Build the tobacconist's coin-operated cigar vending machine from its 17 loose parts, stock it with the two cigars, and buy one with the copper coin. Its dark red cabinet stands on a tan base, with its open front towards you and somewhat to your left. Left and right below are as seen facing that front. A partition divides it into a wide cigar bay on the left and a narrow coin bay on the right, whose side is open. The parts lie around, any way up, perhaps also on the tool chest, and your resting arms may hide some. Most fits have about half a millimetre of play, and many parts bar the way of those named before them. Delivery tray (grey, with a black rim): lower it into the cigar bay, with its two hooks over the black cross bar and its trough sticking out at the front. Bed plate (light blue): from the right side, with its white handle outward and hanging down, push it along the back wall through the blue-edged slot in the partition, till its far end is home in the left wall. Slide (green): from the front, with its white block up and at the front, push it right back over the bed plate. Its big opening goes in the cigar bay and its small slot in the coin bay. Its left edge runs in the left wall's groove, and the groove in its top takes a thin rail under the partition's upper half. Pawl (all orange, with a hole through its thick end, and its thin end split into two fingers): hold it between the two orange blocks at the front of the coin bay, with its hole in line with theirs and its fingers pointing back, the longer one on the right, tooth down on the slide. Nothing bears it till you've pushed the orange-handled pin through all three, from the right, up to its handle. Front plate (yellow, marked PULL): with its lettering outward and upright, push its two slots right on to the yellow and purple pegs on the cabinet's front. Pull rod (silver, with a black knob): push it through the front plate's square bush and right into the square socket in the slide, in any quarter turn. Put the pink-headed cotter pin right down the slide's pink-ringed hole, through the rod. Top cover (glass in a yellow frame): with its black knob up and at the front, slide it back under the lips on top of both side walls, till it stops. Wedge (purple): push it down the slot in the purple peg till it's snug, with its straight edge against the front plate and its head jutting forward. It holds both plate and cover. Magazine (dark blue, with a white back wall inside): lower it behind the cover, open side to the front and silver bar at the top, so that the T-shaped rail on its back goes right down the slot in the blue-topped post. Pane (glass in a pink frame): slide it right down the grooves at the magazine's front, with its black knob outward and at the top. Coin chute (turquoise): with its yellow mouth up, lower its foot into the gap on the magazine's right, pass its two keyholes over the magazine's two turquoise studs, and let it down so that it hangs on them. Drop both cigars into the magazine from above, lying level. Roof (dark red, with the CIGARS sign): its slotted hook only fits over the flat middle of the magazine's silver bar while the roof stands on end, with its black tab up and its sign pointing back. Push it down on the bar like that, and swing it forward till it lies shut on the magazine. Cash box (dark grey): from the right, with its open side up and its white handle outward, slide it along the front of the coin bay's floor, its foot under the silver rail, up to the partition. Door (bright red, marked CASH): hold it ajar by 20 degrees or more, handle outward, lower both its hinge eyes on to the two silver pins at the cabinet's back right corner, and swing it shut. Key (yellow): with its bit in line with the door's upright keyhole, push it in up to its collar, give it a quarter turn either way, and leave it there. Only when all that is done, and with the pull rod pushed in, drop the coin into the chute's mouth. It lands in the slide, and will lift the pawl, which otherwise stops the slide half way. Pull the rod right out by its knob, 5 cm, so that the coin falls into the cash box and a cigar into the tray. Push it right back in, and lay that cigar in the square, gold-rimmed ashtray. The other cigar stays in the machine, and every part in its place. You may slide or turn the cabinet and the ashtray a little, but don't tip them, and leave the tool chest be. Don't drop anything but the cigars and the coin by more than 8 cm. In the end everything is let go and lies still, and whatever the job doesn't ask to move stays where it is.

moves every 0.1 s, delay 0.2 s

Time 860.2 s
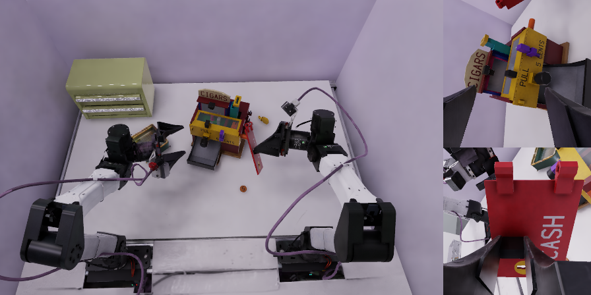C560 R537683360404514526527576559028 L481685365597511522502586448086

R525495530491498512490
R524499532491498511490
R518494525495497508490
R516495527495497507490
R514497528495497506490
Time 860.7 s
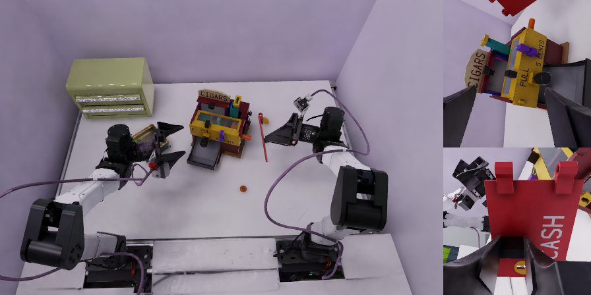C560 R545687371405506529519589543028 L481685365597511522502586448086

R513501529494497506490
R511512530490497506490
R508515530489496506490
R507512529490496506490
R504514530489495506490
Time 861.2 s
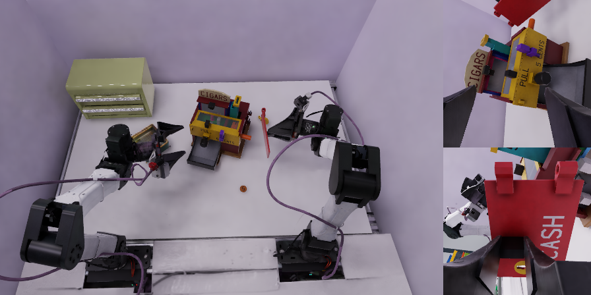C560 R549695382404503529510596525028 L481685365597511522502586448086

R501516529489495506490
R500507522494495504490
R498507520494495503490
R495504517495495503490
R495502516497495502490
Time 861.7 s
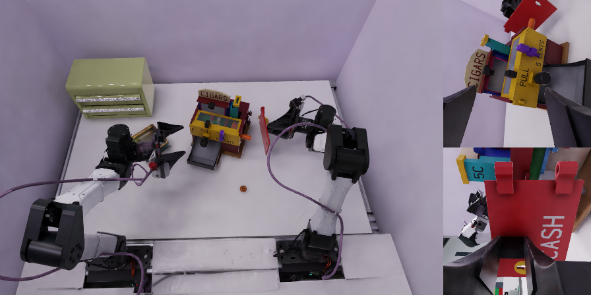C560 R550705392404501528503600507028 L481685365597511522502586448086

R493505514497496502490
R492504511497497502490
R491501512499498501490
R492500512
R492497510502499500490
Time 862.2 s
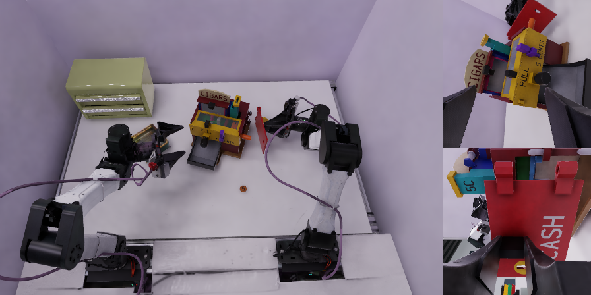C560 R548709397403500524499600499028 L481685365597511522502586448086

R492496509
R492496509503499500490
R491496508503499500490
R491495509503499500490
R494495508504499500490
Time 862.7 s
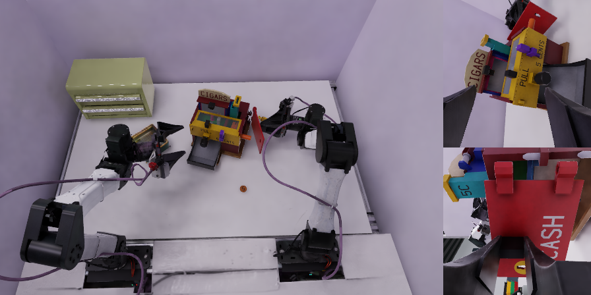C560 R544709397402500522499600498028 L481685365597511522502586448086

R497495508504500500490
R499495508504500500490
R500496508504501500490
R500495508504501499490
R500496508504501499490
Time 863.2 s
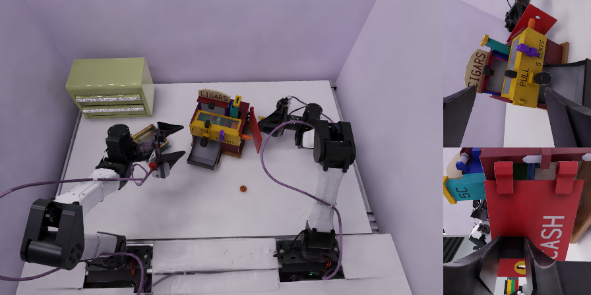C560 R543709397402499521499600497028 L481685365597511522502586448086

R500496507503501499490
R500497504
hold
hold
hold
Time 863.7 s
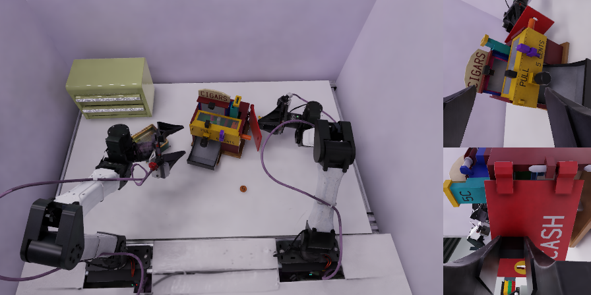C560 R543708399402499522499600500028 L481685365597511522502586448086

R500498500
R500497499
R500497499
R500497500
R499499499
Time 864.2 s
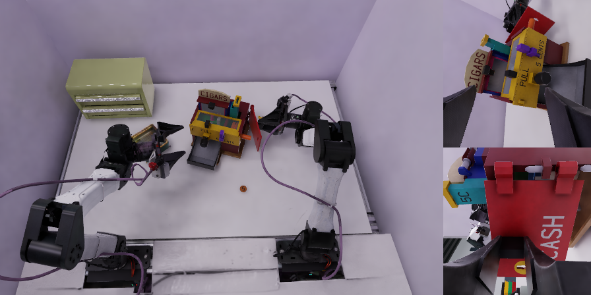C560 R543709399402500522500600500028 L481685365597511522502586448086

R499501499500499500490
R499502499
R499502500
R500503500
R500503500499500500490
R500505500
R500505500
R500506500
R500506500
R500507500
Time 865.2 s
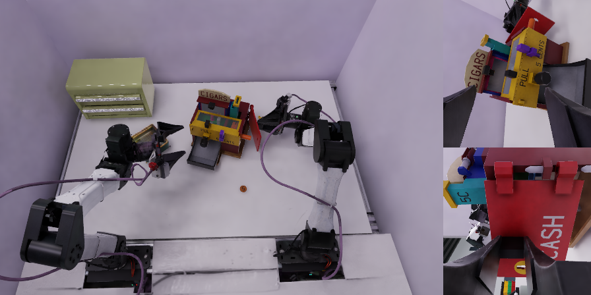C560 R543709399402500521500600500028 L481685365597511522502586448086

R500508500
R500510500
R500510500
R500512500500500501490
R500513500
R500514500
R500512499500501501490
R500508500
R500508500
R500509499
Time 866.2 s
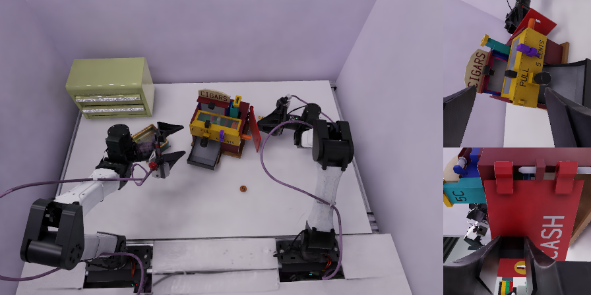C560 R543710399402499522499600503028 L481685365597511522502586448086

R500510499497500500490
R500510499497500500490
R500509499496500500490
R500508499497500500490
R500505499
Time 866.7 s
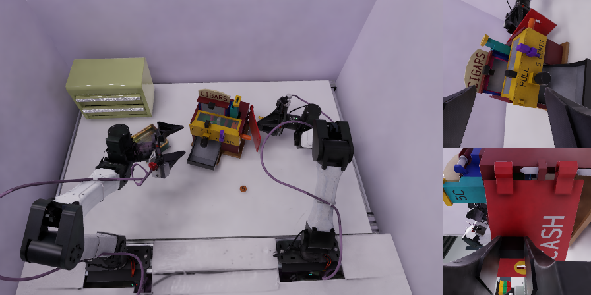C560 R543711399402499522499600503028 L481685365597511522502586448086

R500504500
R500502500
hold
hold
hold
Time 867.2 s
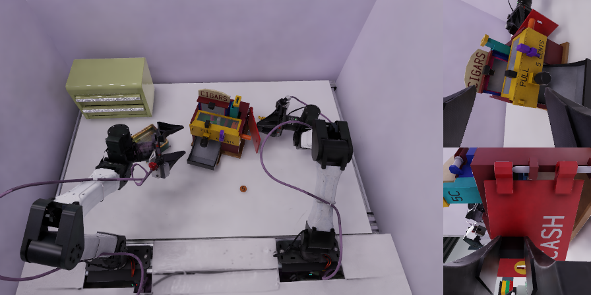C560 R542712399402499521499600501028 L481685365597511522502586448086

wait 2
R501501500
R501503500
R501504500499500500490
R501506500
R501506500
R501505499498500500490
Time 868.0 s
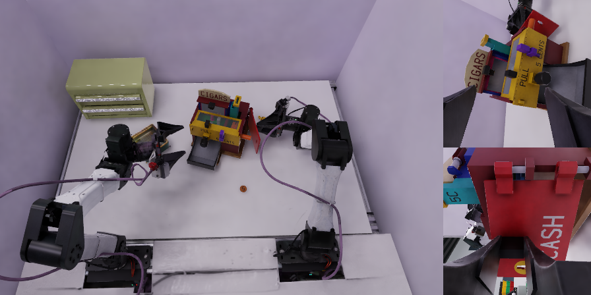C560 R542713399402499521499600500028 L481685365597511522502586448086

R501505499
R501505499
R501506499498500499490
R501507499
R501505499
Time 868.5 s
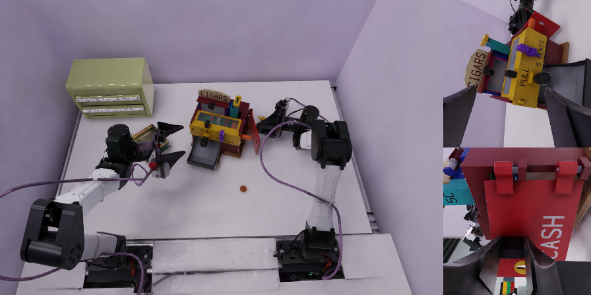C560 R542715399402500522500600500028 L481685365597511522502586448086

R501502499
R501501499499500500490
hold
R501501499500500501490
hold
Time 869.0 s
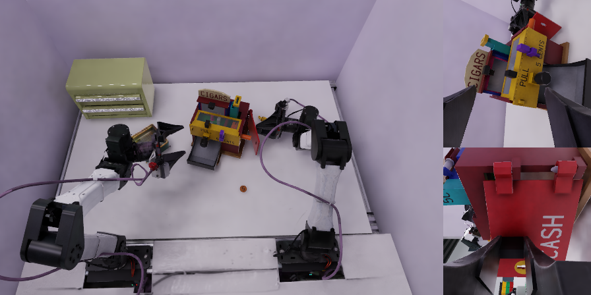C560 R542716399402500522500600500028 L481685365597511522502586448086

hold
hold
hold
hold
hold
hold
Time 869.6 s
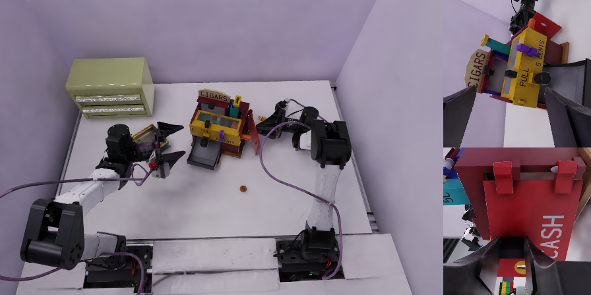C560 R542716399402500522500600500028 L481685365597511522502586448086

hold
hold
hold
R498500499500503500490
R495500499500506500490
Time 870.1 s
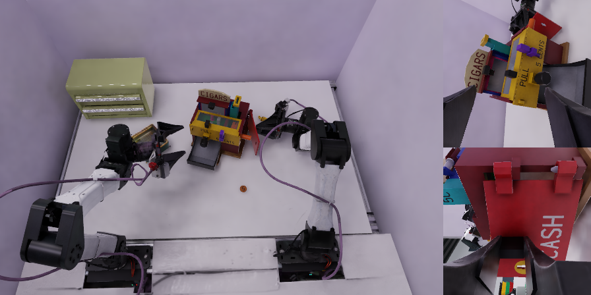C560 R542716399402499522499600500028 L481685365597511522502586448086

R494500498499509501490
R493500498498512501490
R493500499498512501490
R493500500498513500490
R493500500498512500490
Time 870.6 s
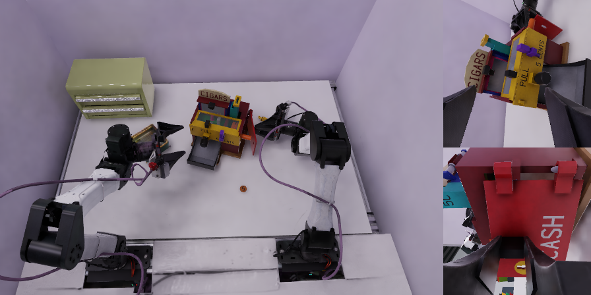C560 R541716399405498531498600500028 L481685365597511522502586448086

R493500500498512500490
R493500500499512500490
R493500501499511500490
R494500501499511500490
R494500501499511500490
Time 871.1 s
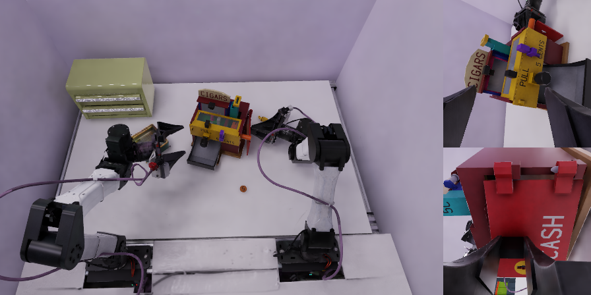C560 R538716399411498545498600500028 L481685365597511522502586448086

R493500501499512500490
R492500501499513500490
R493500501499511499490
R495500501499509499490
R496500501499507499490
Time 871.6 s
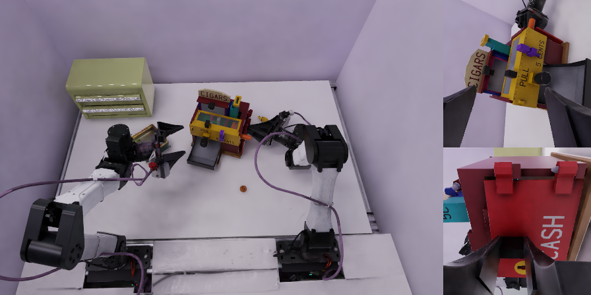C560 R535716399418497557497600501028 L481685365597511522502586448086

R496500501499507499490
R497500501499505499490
R498500500499503499490
R497500500
R497500500
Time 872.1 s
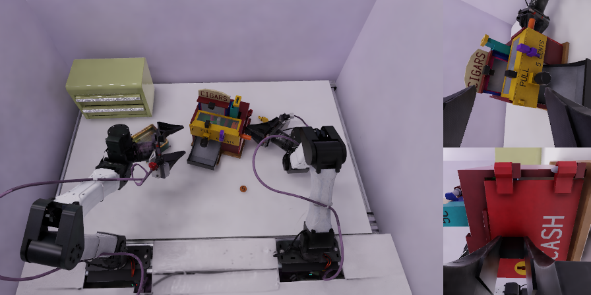C560 R534716399423497563497600501028 L481685365597511522502586448086

R497500500
R498500500
R497501500
R498500500
R498500500
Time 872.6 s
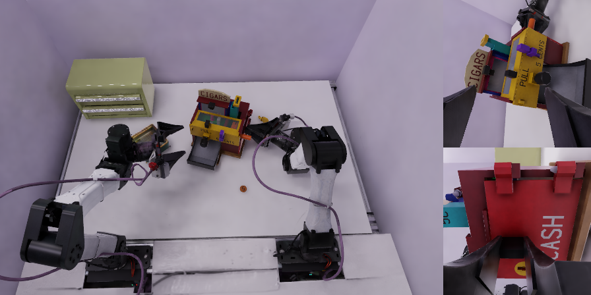C560 R534716399424498565498600500028 L481685365597511522502586448086

R498500500
R498500500
hold
hold
hold
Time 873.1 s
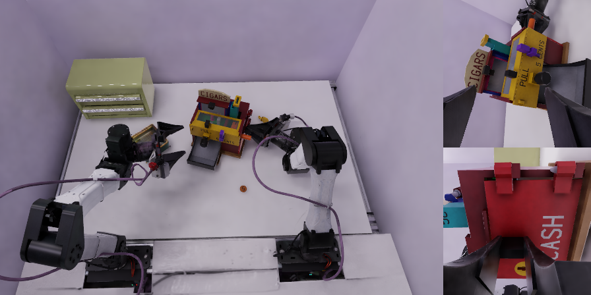C560 R534716399424498565498600501028 L481685365597511522502586448086

hold
R500500500
R502500501
R502500501499500500520
R502499501499500500520
R502500501499500500519
R504494501
R504491501505500501500
R504490501505500501500
R504490501505500501500
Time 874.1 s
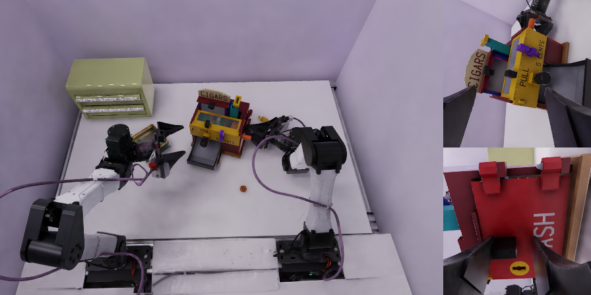C560 R534719399424502564499600495047 L481685365597511522502586448086

R503490501505500501500
R503491502505501501500
R503491502505501501500
R502493501503500500500
R501496501
R501498501
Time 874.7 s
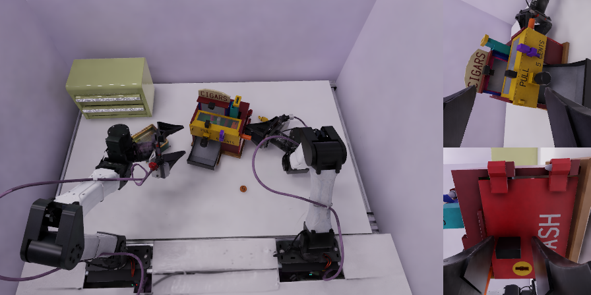C560 R534717399424499564499600500047 L481685365597511522502586448086

R501499501
R501499501
R501499501
R501499501
hold
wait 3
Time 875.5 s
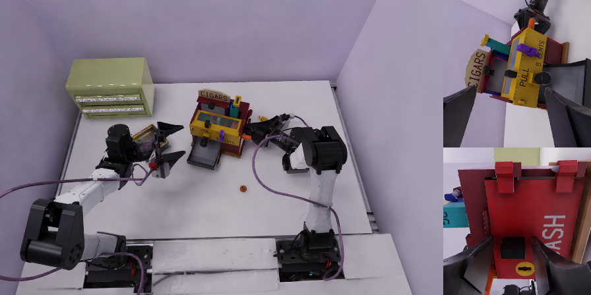C560 R534716399424499565499600500047 L481685365597511522502586448086

hold
hold
hold
hold
R505499496
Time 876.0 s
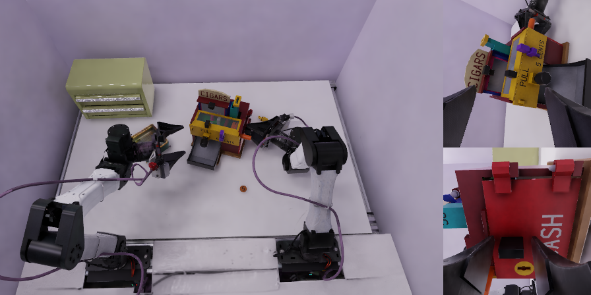C560 R534716399423500564499600499047 L481685365597511522502586448086

R510498490502499500500
R515499485
R516501480502499499500
R516504479502499497500
R515505481503499495500
R513504485506498493486
R511505489508499491486
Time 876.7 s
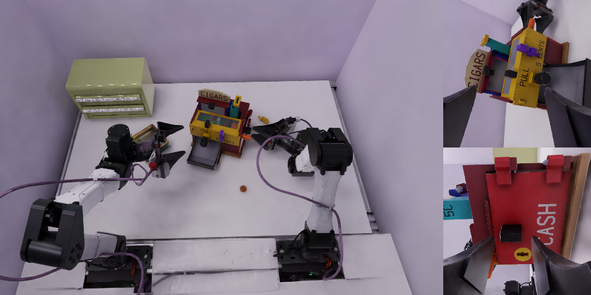C560 R541717395424500565500600499047 L481685365597511522502586448086

R508507492509498490489
R507509493508498489500
R507510494508498488500
R508510496509499487500
R508509498510499486500
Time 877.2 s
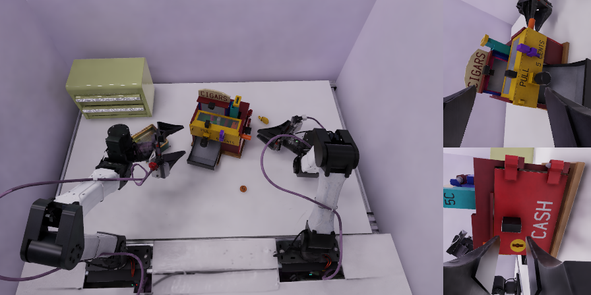C560 R545716394423501564509599510033 L481685365597511522502586448086

R508510500511499485500
R509511501511499484500
R509510503512499483500
R510509506514499482500
R510508508515498481500
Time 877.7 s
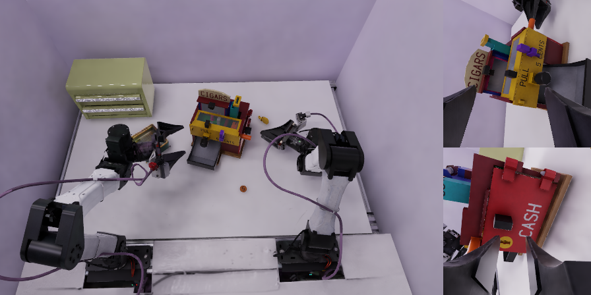C560 R549718395424505564527593524033 L481685365597511522502586448086

R511509509516498480500
R512510509516498479500
R512510510517498478500
R512509511518498478500
R512508512519498477500
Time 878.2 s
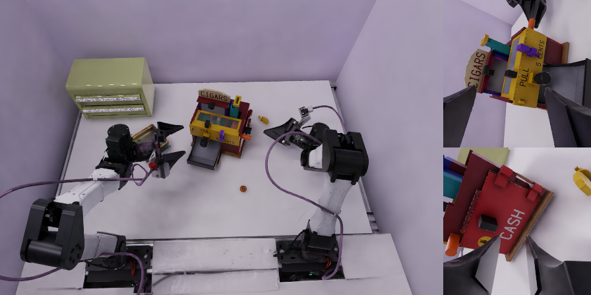C560 R553720398425510565546579541033 L481685365597511522502586448086

R513508512519498476500
R514508513518498476500
R514508515518498475500
R515508516518499475500
R515509515518499475500
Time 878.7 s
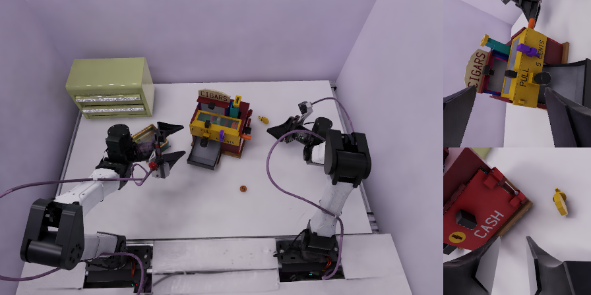C560 R557721402426514565560556556033 L481685365597511522502586448086

R514509515518499475500
R513508515518499475500
R512504517517500476500
R511501517516500479500
R508500515512501484500
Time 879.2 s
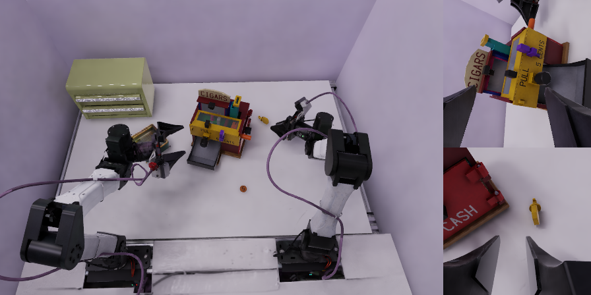C560 R562723408429521567570521568033 L481685365597511522502586448086

R502502512508500489500
R498506509504500492500
R494508508502500495500
R493510508501500496500
R490513507500499497500
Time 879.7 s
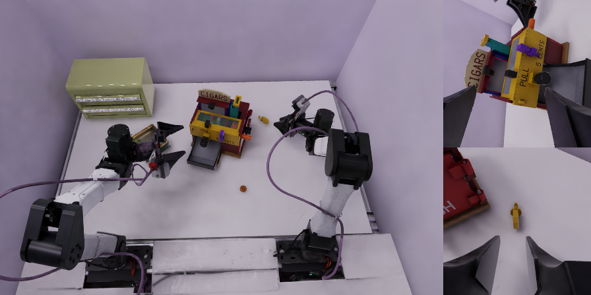C560 R565721412432522570572503569033 L481685365597511522502586448086

R489515506499499497500
R492516504
R494518502497500499500
R495519501496500499500
R495519500496500500500
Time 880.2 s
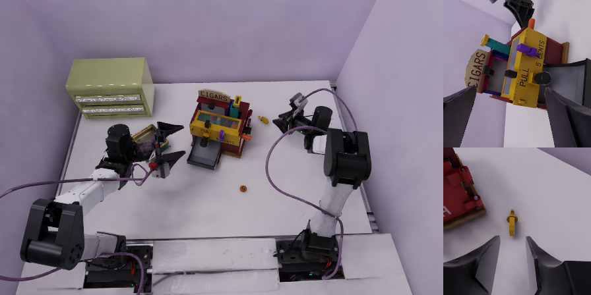C560 R564720414432521570571498570033 L481685365597511522502586448086

R495518500496500500500
R495516500496500500500
R496509500
R498502501
hold
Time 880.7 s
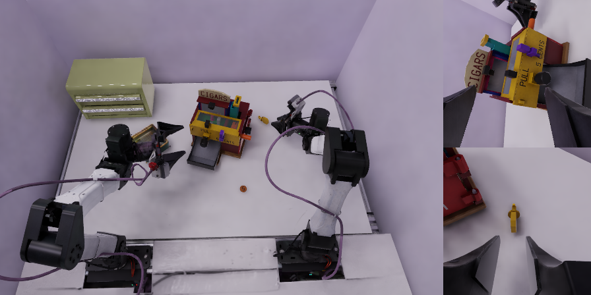C560 R562725414432524569571501570033 L481685365597511522502586448086

hold
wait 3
R496505504
R492510508500499500500
R488514512
R487514513500498500500
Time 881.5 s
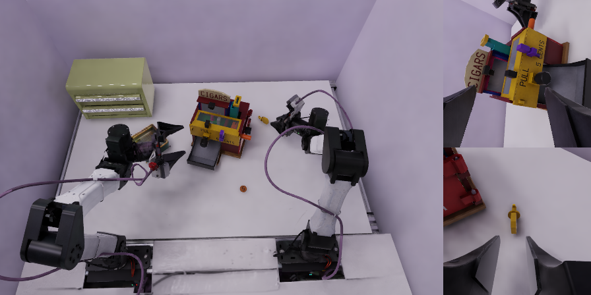C560 R562725414432524569571500570033 L481685365597511522502586448086

R490509511
R492503511
R494501509
R493501509
R493501508
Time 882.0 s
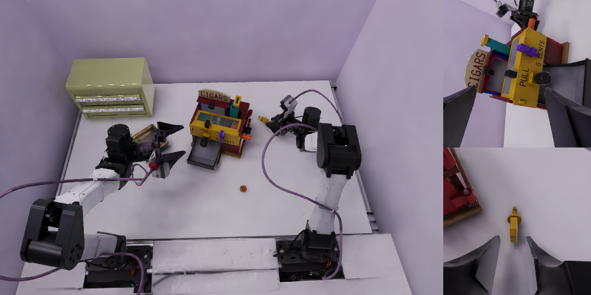C560 R558731418431526567570501572033 L481685365597511522502586448086

R493501508
R494500507
R494499507
R496498505
R498497504
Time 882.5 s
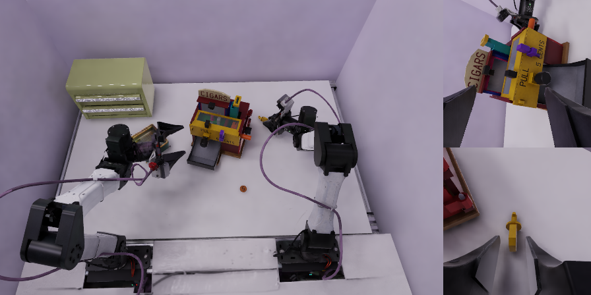C560 R556733421430526567569500572033 L481685365597511522502586448086

R499497503
R499497502
R499497502
R499497502
R499498502
R499498501
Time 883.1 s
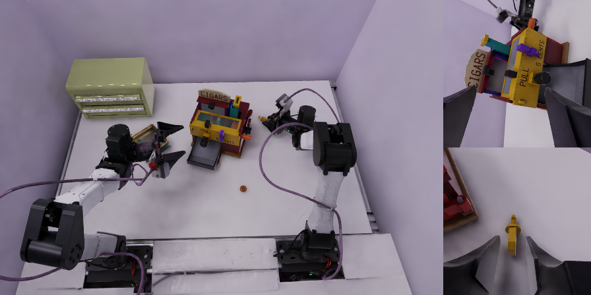C560 R555732421431526567570500572033 L481685365597511522502586448086

hold
hold
hold
R500500500500500500468
R500500500500500500468
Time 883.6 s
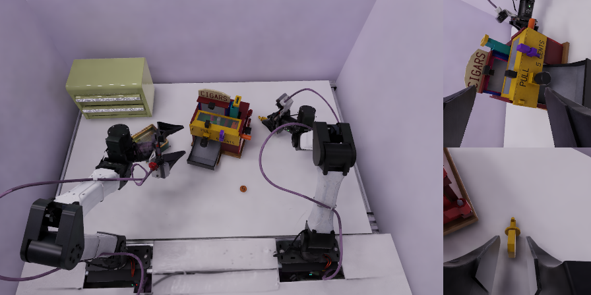C560 R555732422431524568570500571033 L481685365597511522502586448086

R500500500500500500479
R500500500500500500494
R500501500500500500494
R500500500500500500494
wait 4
R499494498
R499487497499499501494
R500473494502496502494
R502459491506494503494
R505458483507492504494
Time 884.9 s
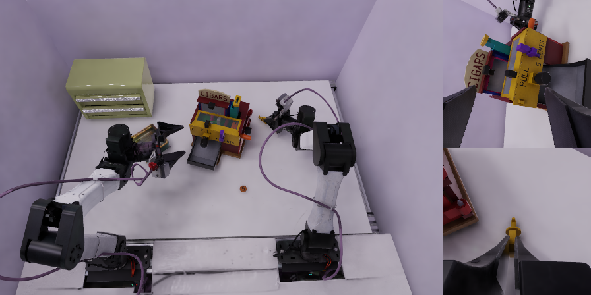C560 R555732422431525568570501571007 L481685365597511522502586448086

R507462475508490505494
R510475467506489505494
R510486462505489505494
R506489458505488505494
R503486455506486505494
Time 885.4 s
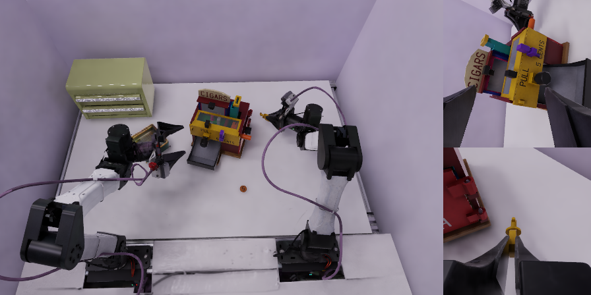C560 R556723417425517564565498576008 L481685365597511522502586448086

R500484452507485505494
R499483450508484505494
R495486447507484505494
R491488445505484505494
R486487448504484505494
